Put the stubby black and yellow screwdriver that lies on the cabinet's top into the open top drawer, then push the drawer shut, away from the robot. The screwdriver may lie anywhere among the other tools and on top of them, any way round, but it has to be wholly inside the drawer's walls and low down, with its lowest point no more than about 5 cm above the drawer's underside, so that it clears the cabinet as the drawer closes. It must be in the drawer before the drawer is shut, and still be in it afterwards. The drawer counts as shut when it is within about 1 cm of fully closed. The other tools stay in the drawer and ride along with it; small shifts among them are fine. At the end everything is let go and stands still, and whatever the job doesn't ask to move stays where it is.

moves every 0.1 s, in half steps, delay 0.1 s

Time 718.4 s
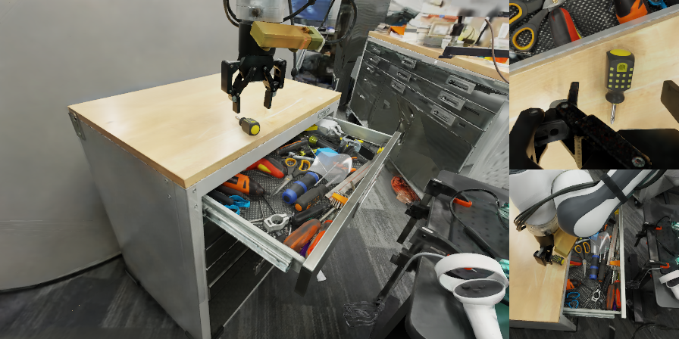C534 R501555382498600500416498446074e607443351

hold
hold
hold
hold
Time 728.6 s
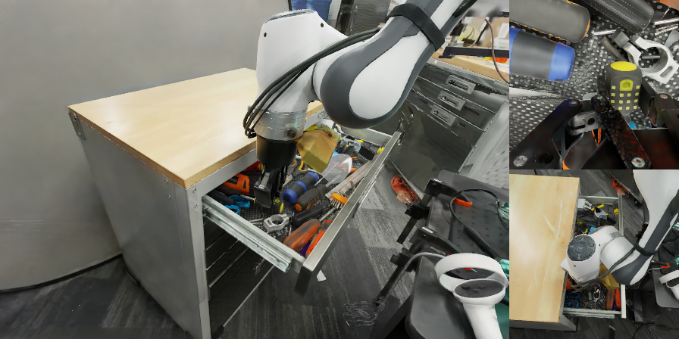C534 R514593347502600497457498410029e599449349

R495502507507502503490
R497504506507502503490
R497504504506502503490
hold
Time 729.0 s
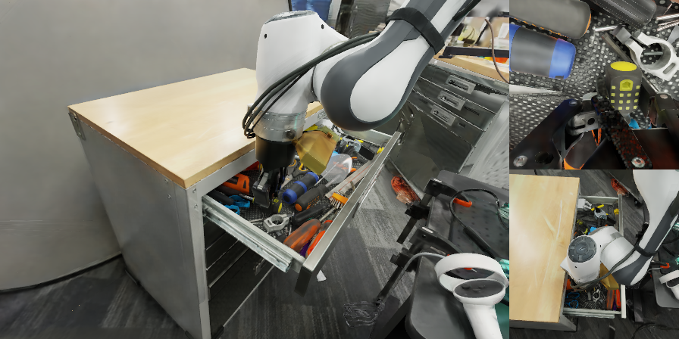C534 R513593348501600499457499410029e598450348

hold
R504500501
R506500501
R506500501
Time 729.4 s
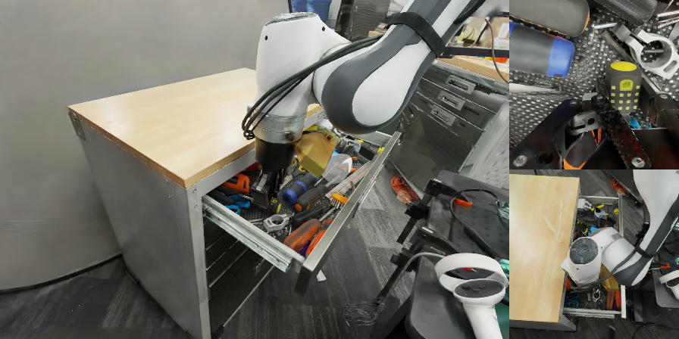C534 R512594348500600500456500410029e598450348

R504498501
R504498501
R502496500
R502496500
R502496500
R502496500
R502496500
R502496500
R502496500
R502496500
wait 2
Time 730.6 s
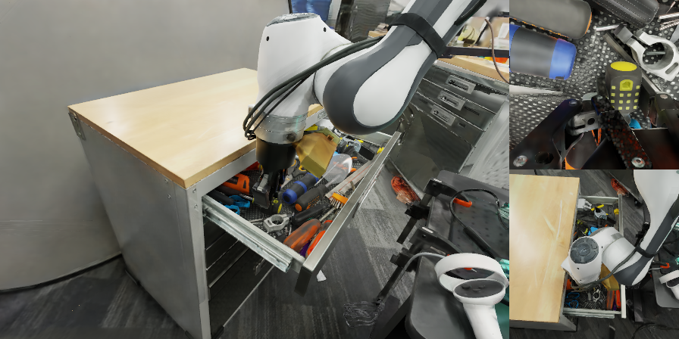C534 R513594348500600500456500410029e598450348

hold
hold
hold
hold
R500500498498500500517
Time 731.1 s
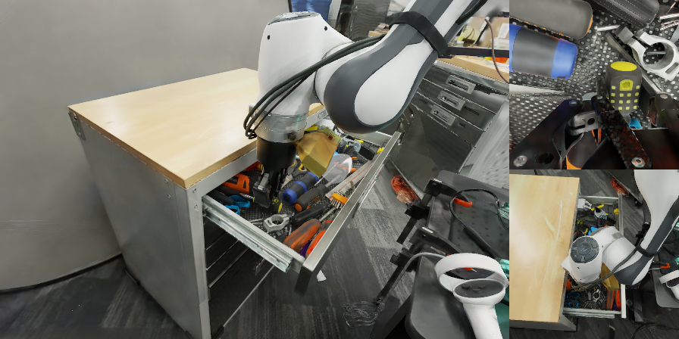C534 R513594348500600500456500410029e598449348

R500500498500500500517
R500502498500500500517
R500502498500498500510
hold
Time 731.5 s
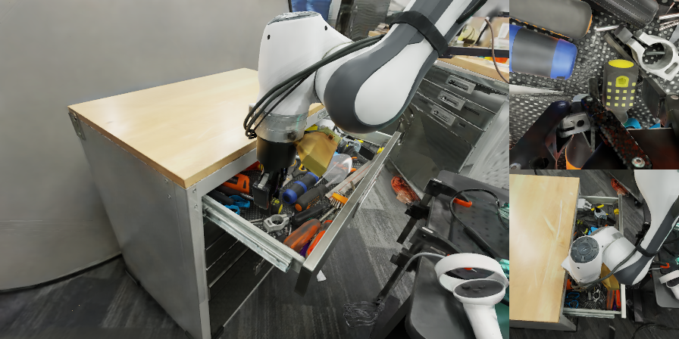C534 R513594348500600500456500410044e598449348

hold
hold
hold
hold
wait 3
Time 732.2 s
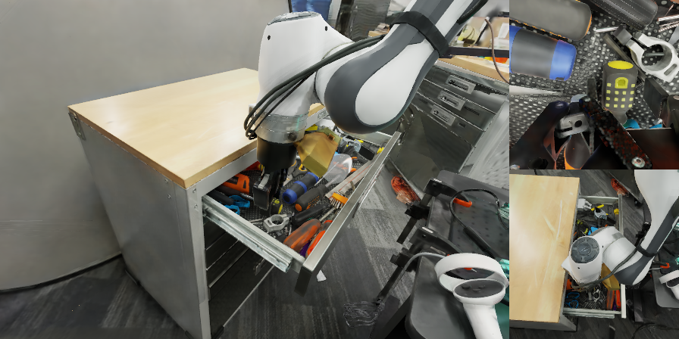C534 R513594348500600500457500410046e599449348

R498472502
R498444502
R515402497500502500500
R536372492
R568394482498508498487
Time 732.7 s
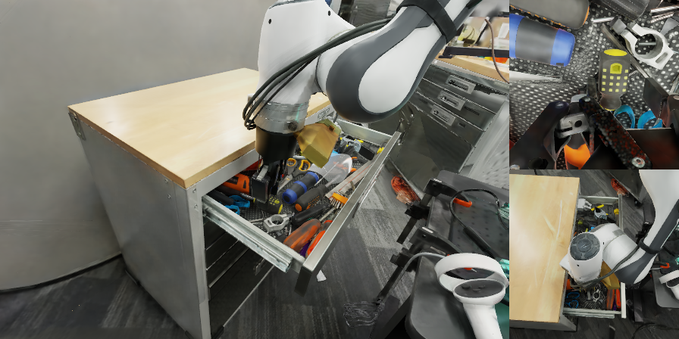C534 R512587348498600500457500410046e602446346

R594426477499512496487
R613462472499514496490
R594484477499512496500
R588490476498514500490
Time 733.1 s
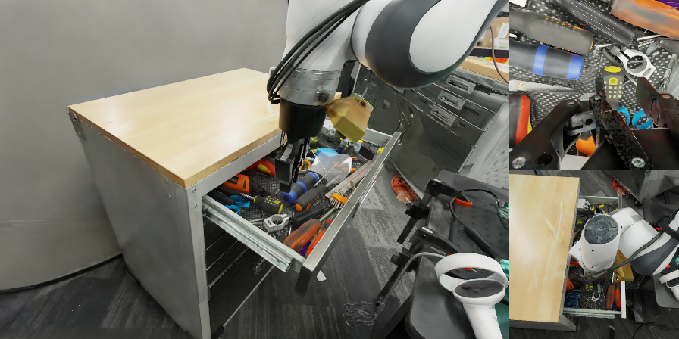C534 R522576346499600501455501411032e613437341

R586492473498516502490
R593490471499520504492
R573488477499518504500
R575486477499518504489
